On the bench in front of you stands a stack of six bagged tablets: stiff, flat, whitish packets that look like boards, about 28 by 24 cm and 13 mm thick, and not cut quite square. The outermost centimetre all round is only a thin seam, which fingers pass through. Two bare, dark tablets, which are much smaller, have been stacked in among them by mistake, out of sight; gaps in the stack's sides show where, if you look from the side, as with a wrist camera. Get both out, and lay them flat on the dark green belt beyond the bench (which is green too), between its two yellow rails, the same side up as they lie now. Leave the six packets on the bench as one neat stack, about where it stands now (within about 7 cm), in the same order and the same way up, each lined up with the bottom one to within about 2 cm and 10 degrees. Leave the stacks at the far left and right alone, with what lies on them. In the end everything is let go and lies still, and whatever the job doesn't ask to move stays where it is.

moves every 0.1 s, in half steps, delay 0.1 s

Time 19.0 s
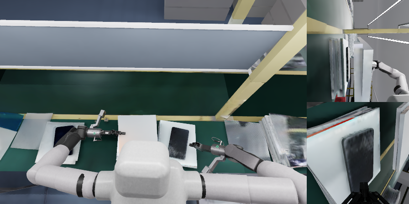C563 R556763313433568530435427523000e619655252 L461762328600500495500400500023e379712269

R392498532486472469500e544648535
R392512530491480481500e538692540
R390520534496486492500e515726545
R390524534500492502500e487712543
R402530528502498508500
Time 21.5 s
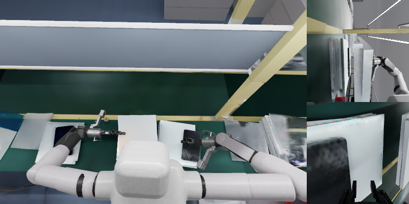C563 R551763316436574521429432518033e621658256 L461762328600500495500400500023e379712269

R601490460518528533500
R601490460518528533500
R595500460518528535500
R589510459518528535500
R564552466516524533500
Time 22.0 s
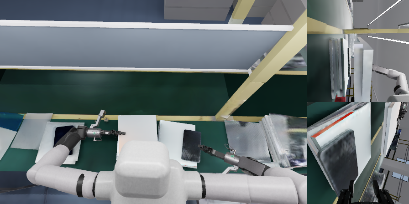C563 R574758307424543549459410515039e619654252 L461762328600500495500400500023e379712269

R546590473514520529500
R517590481509514523500
R507576486505508514500
R502540494504504508500
R500518496
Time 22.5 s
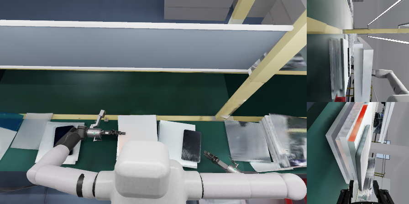C563 R582774303425522563480403509039e626679256 L461762328600500495500400500023e379712269

hold
hold
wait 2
R484502505
R467506510
R459502522
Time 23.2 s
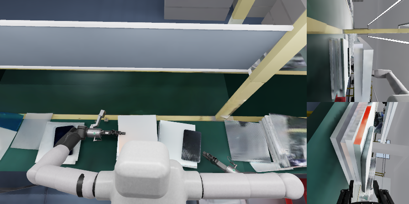C563 R581776303426522563480403510039e626682256 L461762328600500495500400500023e379712269

R462498530
R464494532
R466494532
R479490521502500500487
R491488510502500500487
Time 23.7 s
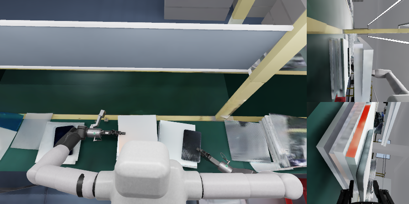C563 R572776309426522563480403510038e626683256 L461762328600500495500400500023e379712269

R500484504504500504477
R502478504506500508484
R502480504505500510477
R500482502505500510485
R502470500504500506489
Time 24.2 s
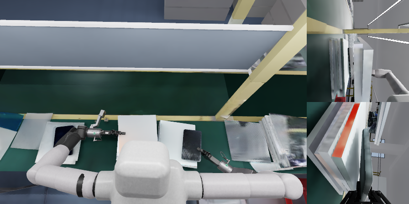C563 R572772309425515564486401506012e626682256 L461762328600500495500400500023e379712269

R502452498502500504489
R506444496502500500489
R506444498
R502466500
R500484502
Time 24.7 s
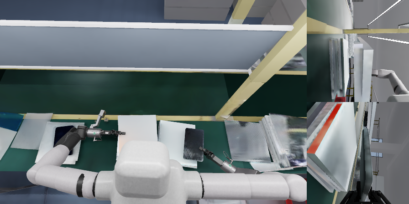C563 R573763308425513564487401506012e625675255 L461762328600500495500400500023e379712269

R498494502
R498494502
R498496502
R498496502
R500496502
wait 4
R492498532
R484496563500502498490
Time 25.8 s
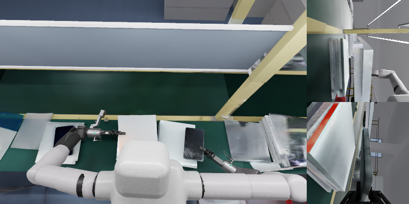C563 R572762309424513564487401506012e625674255 L461762328600500495500400500023e379712269

R474488603502504496490
R467486620500504496490
R464482632502504496490
R462482634504504496490
R460482634504504496490
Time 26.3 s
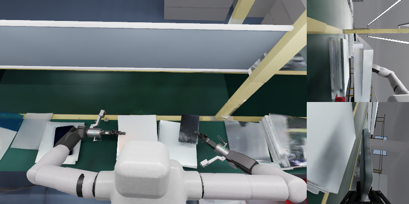C563 R566761335427519566482402508012e625678256 L461762328600500495500400500023e379712269

R460486634504504494490
R458490634504506494490 Le498490508
R454492635504506496490 Le498488508
R448496631502504496490
R446498633502506496490
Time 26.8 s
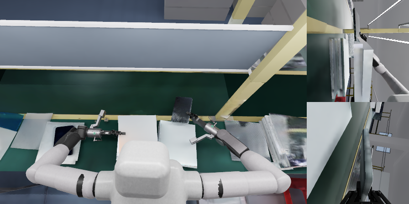C563 R556761367432523569476403509012e624695264 L461762327600500495500400500023e379711270

R444502631502506496490
R442504631502506496490
R440506629502506496490e435584580
R440504631502506496490e425576584
R445508621502506496490
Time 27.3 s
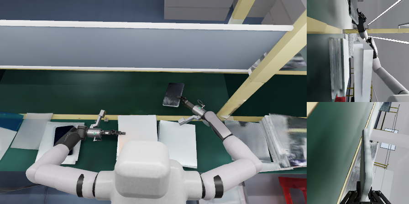C563 R544765399437528572470405510012e613714281 L461762327600500495500400500023e379711270

R447510615502506496490
R459518586
R468528558500502498490
R484540535
R486540527
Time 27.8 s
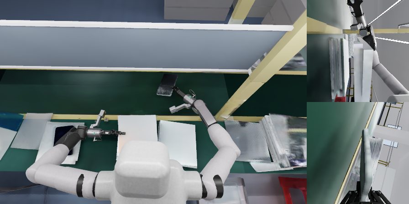C563 R535771420440529575468406511012e596723298 L461762327600500495500400500023e379711270

R489544519 Le498490508
R491546515 Le498490508
R491548513
R491548515
R491528510496502502515
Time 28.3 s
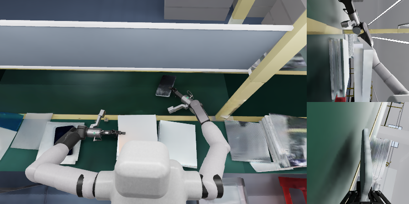C563 R533782424440529575467406511012e586726304 L461762328600500495500400500023e379710271

R494510506492502504515
R498500502490502507521
R500502502488502507511
R519502487492502504506
R540500474
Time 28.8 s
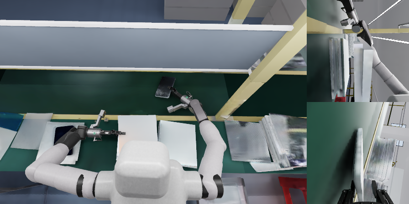C563 R533785424440532573472406518034e584726305 L461762327600500495500400500023e379710271

R558502463
R561502460
R544460471
R529424480
R521386483 L530498500500502500490
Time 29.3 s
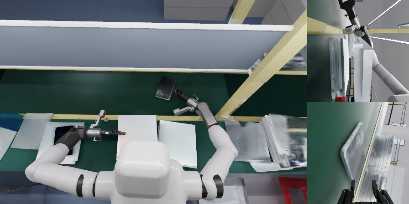C563 R544779417441533573472406519034e596724296 L461762327600500495500400500023e379710271

R523380477e559468455 L560494498500504500490
R535396448500494502466e564466440 L599488492502508498490
R545418421500490506466 L619484493502510498490
R562464398498490504478 L631482490500510498490
R563488386498490504500 L631480492500510498490
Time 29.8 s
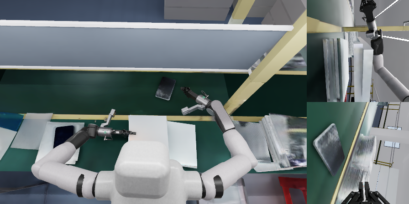C563 R551753405436530571475405517001e612714283 L481762327600501492501400500023e383715274

R563506378496488504500 L631480490500512498490
R563506378496488504500 L633480492502512496490
R565508384494490504500 L627480490502510496490
R563508386494490504500 L619482491500510498490
R552512405494492502500 L591502489502508504490
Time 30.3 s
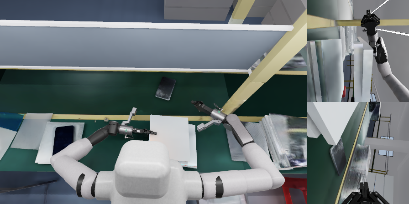C563 R565748376426524563480403514000e624697265 L512758326599501484501400500023e393726283

R540516426494494500500 L569522492502504508490
R520514459 L536536494501502510490
R509512485 L520534495502502508490
R502508496 L508538498502500506490
R502508498 L504540498502500506490
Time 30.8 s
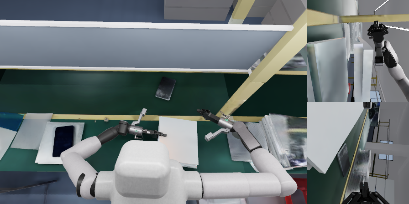C563 R571749365424525560480403515000e625688260 L524764325598507481507400499023e401730288

R502508498 L504522496501500512514
R502508498 L506504496505500518511
R502506498 L506490494509502523519
L506494494510502529511
L478500503507502518506
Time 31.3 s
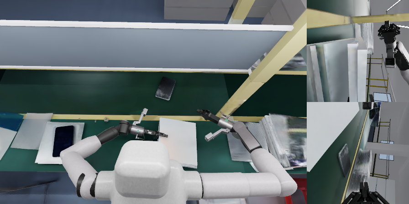C563 R571750364424525560480403515000e625688260 L525768325596522483522402496040e400729289

L449506509504502506500
L429524518502500504527
L427526518502500502527
L436548504497496484517
L442572491490492465500
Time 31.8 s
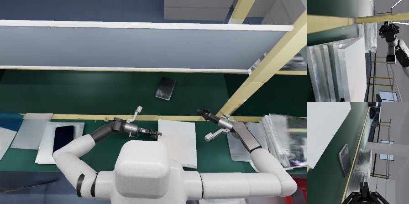C563 R571750364424526560480403516000e625688260 L513767327596522482521402493068e395725287

L469578480486492473500
L497560482491494483500
L509532487496498494500
L503524490
L498514496
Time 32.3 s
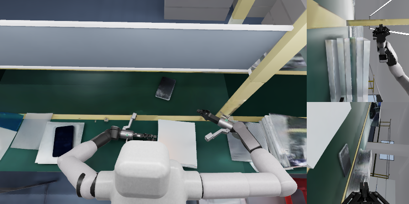C563 R571750364424526560480403516000e625688260 L508777325599501486501400499070e398731283

L498514496
L498514496
L498512496
L500506496
L500504498
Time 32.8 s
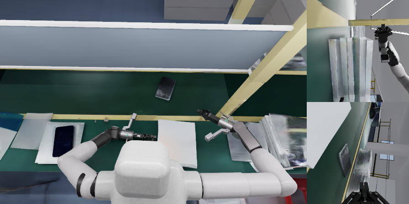C563 R571750364424526560480403516000e625688260 L508778325599503486503400500070e398731283

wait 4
L504504498
L508506498
L522504497
L532502496
L538498494
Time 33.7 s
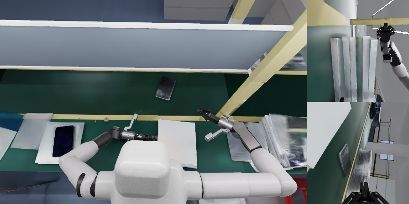C563 R571750364424526560480403516000e625688260 L511780324599504486504400500070e400733283

L536496494
L532496496
L528496496
L520496497
L512498499
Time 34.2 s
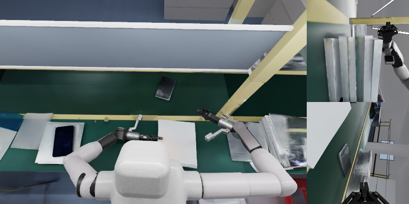C563 R571750364424526560480403516000e625688260 L519780323599503486503400500069e403735284

L506498500500500498483
L504498500500500500483
L502496500500500498489
L502494500500500498492
L502494500500500498493
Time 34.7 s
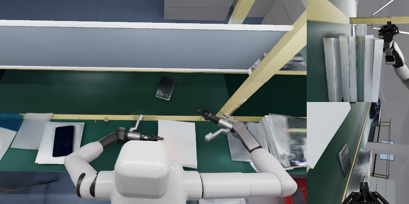C563 R571750364424526560480403516000e625688260 L519780323599503485503400500060e404735284

L502494500500500498493
L482494503
L462496506
L467498508
L485498509
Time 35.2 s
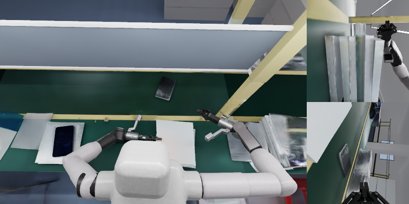C563 R571750364424526560480403516000e625688260 L516780323599502485502400500060e403735283

L496498506500498500514
L496498506500498500511
L496498506500498500508
L498502504
hold
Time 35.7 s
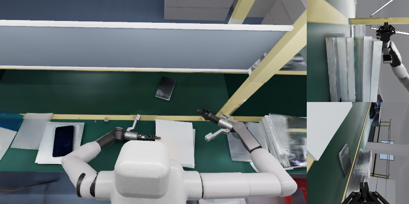C563 R571750364424526560480403516000e625688260 L515779323599502486502400500070e402734283

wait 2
L508502498
L518502497
L526498496
L528498494
L518498495500502500460
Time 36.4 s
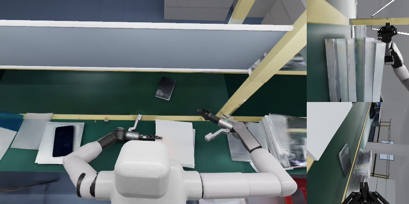C563 R571750364424526560480403516000e625688260 L518780324599503486503400500070e403735283

L508500494500502500460
L504496496500500498460e504508492
L504496496500500498460e504508492
L504496496500502498460
L504496496500502498460
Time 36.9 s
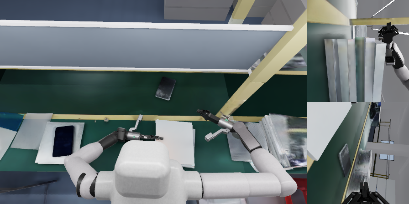C563 R571750364424526560480403516000e625688260 L519780324599503487503400500060e404736283

L502474496
L502452496500500496490
L500436498498500492490
L500430502499500490490
L504440506501500490490
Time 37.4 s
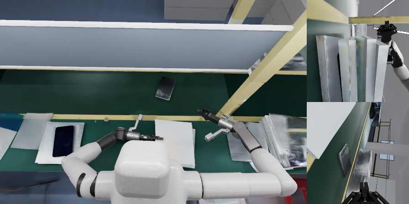C563 R571750364424526560480403516000e625688260 L518776322599505486505400500060e401735282

L506456506501500490490
L506472506500500492490
L504474506500498492490
L506474508500498492490
L506474508500498492490
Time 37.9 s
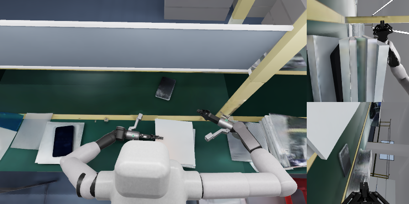C563 R571750364424526560480403516000e625688260 L518773322599504485504400500060e400734282

L506474504500500492490
L504482502
L502492502
hold
hold
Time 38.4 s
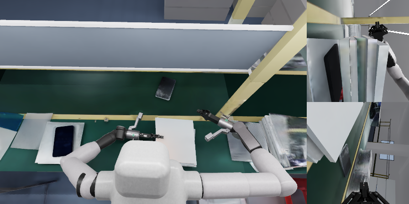C563 R571750364424526560480403516000e626687260 L519769323599500486500400500060e400733282

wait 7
R479502481497488490500 L476498499
R456504459493478480500 L450498499
R435498444494470472500 L420498501
R424498431492464467500 L404498500
R420496429492462465500 L394496500
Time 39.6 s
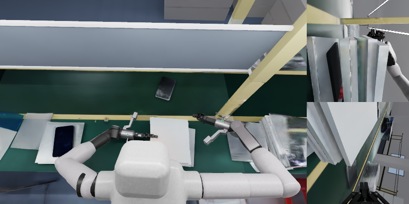C563 R562753355421542545461409517000e626684259 L508768323599500485500400500060e395729280

R420494429492462465500 L392498500
R418494429492460465500 L390500501
R416496431494460466500 L387502505
R408508428494462470500 L391502506
R406522424494462472500 L400502504
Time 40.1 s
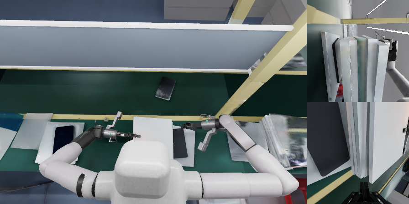C563 R544756336431571514429429507000e625687260 L482766323599499485499400499060e385719275

R412546431495468478500 L418504503
R418562437495476484500 L434504502
R437560448495484490500 L464504502
R450546461496488496500 L484504501
R475524480498494498500 L494504500
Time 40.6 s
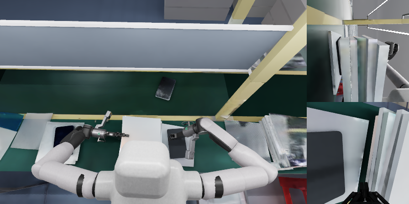C563 R527769321443582497418443494000e622703270 L467766323599500485500400500060e382714274

R487506489e494518502 L494504500
Re496510498 L494504500
R496498498 L494504500
L496504500
hold
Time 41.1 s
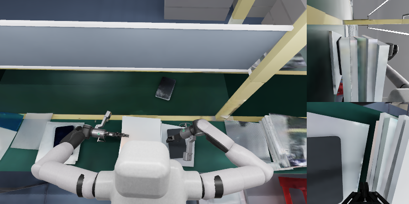C563 R525771319444583495418444493000e620707270 L467766323599500485500400500060e382714274

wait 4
R494526508500506500500
R489552515500514500500
R487568513498520500500
R487572511498520500500
R490560503498514500500
